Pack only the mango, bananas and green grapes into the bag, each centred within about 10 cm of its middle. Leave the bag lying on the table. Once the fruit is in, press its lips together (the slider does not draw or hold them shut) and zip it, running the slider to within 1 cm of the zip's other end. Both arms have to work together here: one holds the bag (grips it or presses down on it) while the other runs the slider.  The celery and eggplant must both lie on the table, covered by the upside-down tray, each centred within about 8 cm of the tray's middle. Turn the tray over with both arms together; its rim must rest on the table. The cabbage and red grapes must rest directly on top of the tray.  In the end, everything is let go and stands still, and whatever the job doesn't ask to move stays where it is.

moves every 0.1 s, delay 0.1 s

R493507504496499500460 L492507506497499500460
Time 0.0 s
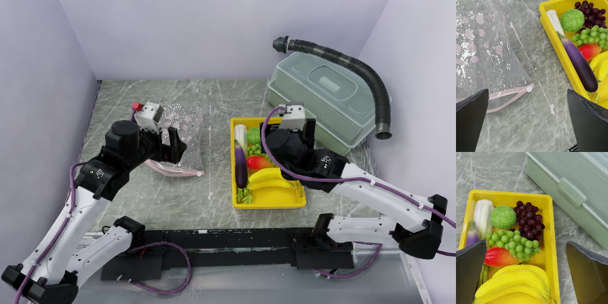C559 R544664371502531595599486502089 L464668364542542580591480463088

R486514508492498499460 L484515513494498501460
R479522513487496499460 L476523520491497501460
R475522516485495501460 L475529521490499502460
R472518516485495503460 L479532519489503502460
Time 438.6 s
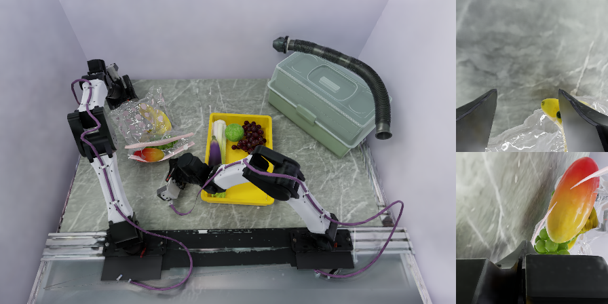C559 R448728376421550535452413514000 L402723443514582556591467525069

R483478504504500507500 L499498503
R481477503504500507500 L499498502
R480477501504500507500 L499498502
R481477501504500507500 L499498502
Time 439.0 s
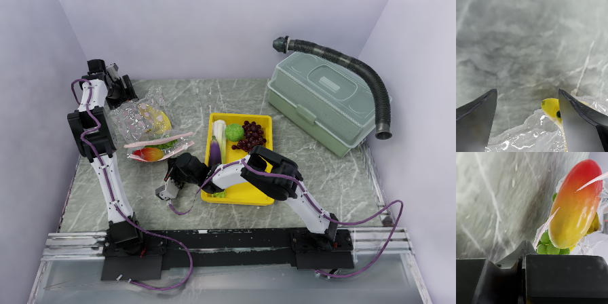C559 R446728377420549536452413514000 L402723443514582556591467525069

R481478500504500507500 L499498502
R481478500504501507500 L499498502
R480479499504501507500 L500498502
R482478499504501507500 L500498502
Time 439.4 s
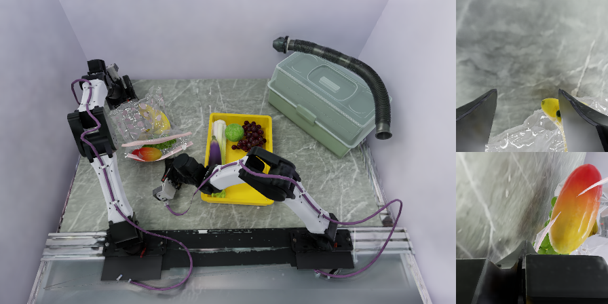C559 R444728376420548536453413512000 L402723443514582555591467525069

R482478499503501507500 L500498502
R481478499503501508500 L499498502
R480479499503502508500 L499498503
R482479499503502508500 L500498503
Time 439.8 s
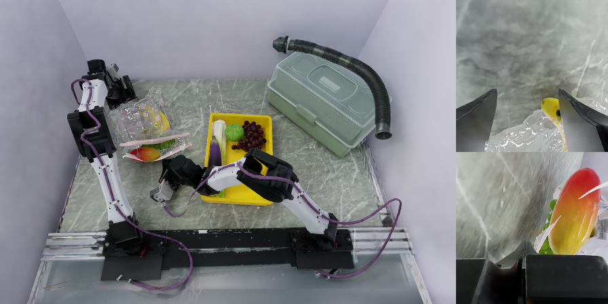C559 R442728375420547537454412512000 L402723443514582555591467525069

R485479500502502507500 L500498503
R487478501502501507500 L500498503
R488478501502501507500 L499498503
R488478501502501507500 L499498503
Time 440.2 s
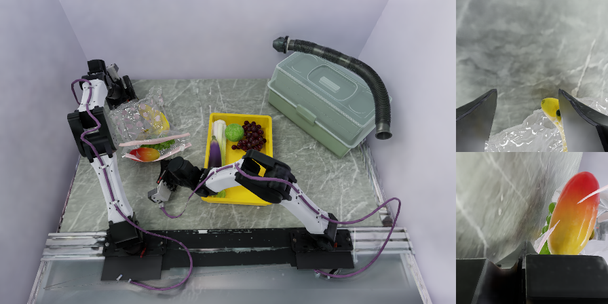C559 R441728375420547537454412512000 L402723443514582555591467525069

R488478501502501507500 L499498503
R489480501502500507500 L499498503
R493485501501500505500 L500498502
R497491502501500503500 L500498502
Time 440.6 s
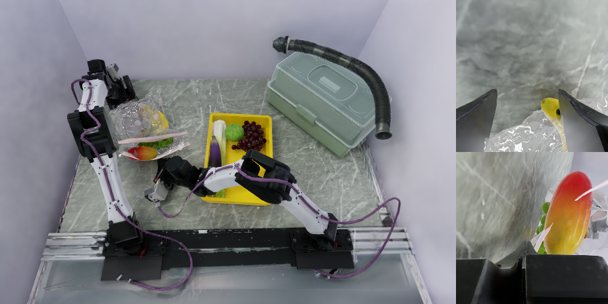C559 R439724375418543538458410511000 L402723443514582555591467525069

R499495501 L500498502
R499496501 L500498502
R499497501 L500498502
R500497501 L500498502
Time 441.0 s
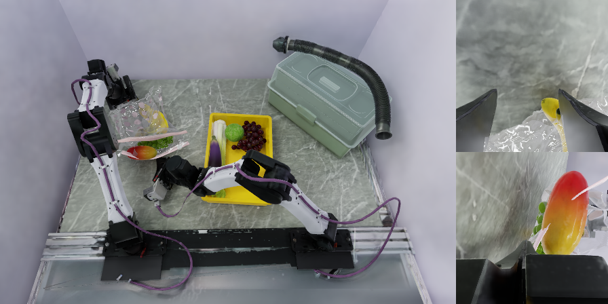C559 R438723375418542538459409511000 L402723443514582555591467525069

R500498501 L500498502
L500498502
L500498502
L499498502
L499498502
L499499502
L500499501
hold
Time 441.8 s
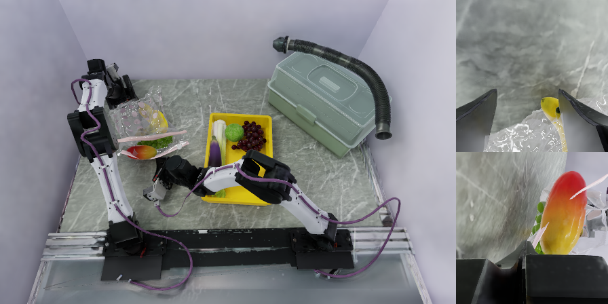C559 R438723375417541538459409511000 L402723443514582556591468525069

hold
R504499502499501499500 L497491505
R508499504498502498500 L494481509
R512500505497503496500 L492469509501500501460
R516500505495504495500 L494467503499499500460
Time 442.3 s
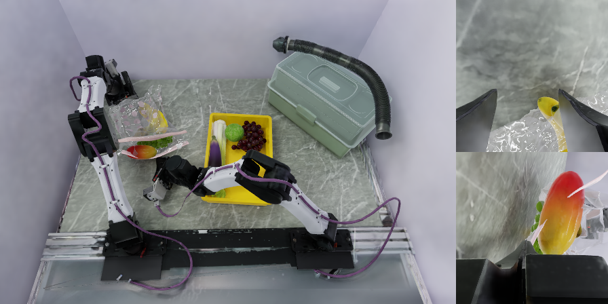C559 R438723375418542538459410511000 L400716448513579560592468523059

R518500504495505494500 L497468490497498500460
R519497504495505495500 L497468484497496500468
R518494502496505496500 L497470479496495500473
R516495501496504497500 L497473482497495500488
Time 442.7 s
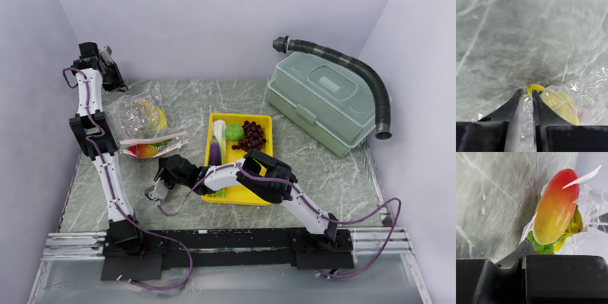C559 R440724375420546538455412514000 L400708448512579560592468524006

R517499500496505496500 L495456483502494502500
R519502498496505495500 L493445482505494503500
R520504496496505494500 L493436478506493504500
R519506495495504494500 L493444481506494503500
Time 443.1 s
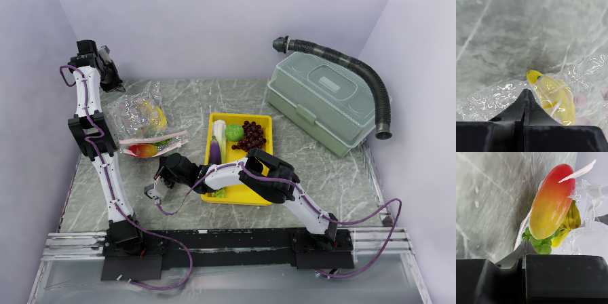C559 R441722376421547540456412517000 L400701444509580559591469528000

R520509492495504494500 L492459471503494502500
R521513490495504493500 L492477460498495501500
R522514487496503493500 L491486451495495500500
R519512488496503494500 L490482466500496501500
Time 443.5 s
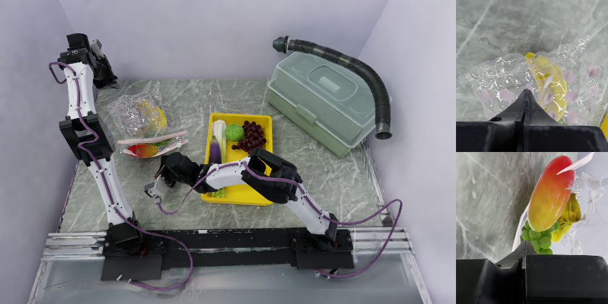C559 R444722376423549542455413519000 L399692433506581558590470533000

R517510485497502495500 L491479467502497502500
R515508483497501495500 L492483464503497502500
R516508481497501495500 L493489456501497502500
R514506483497501496500 L492488465502498502500
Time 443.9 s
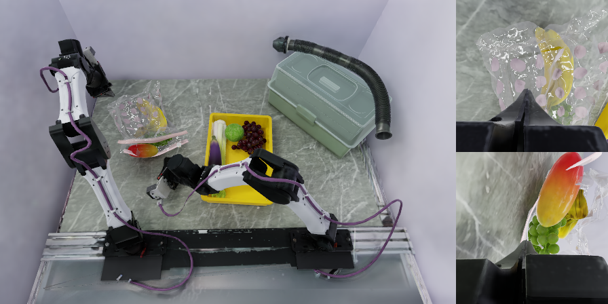C559 R446723374424550542454414520000 L398690421505583555588470537000

R514505484497501496500 L491485467503499503500
R514505484498502496500 L491488466502500503500
R515506482498502496500 L494495456500500502500
R514507483498501496500 L495494464
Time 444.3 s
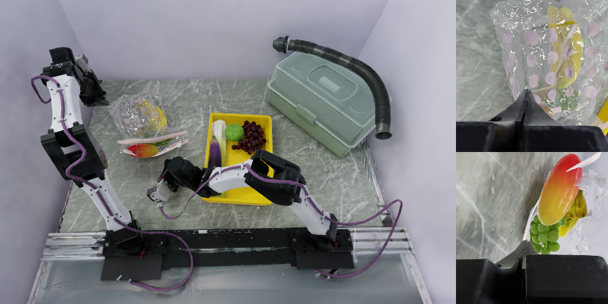C559 R447722372425550543454414521000 L396688411503584554587471540000

R513503484498500497500 L495492463501500502500
R511498486499500499500 L496492462501501502500
R511494486499499500500 L497497454499501501500
R509495486 L497497462
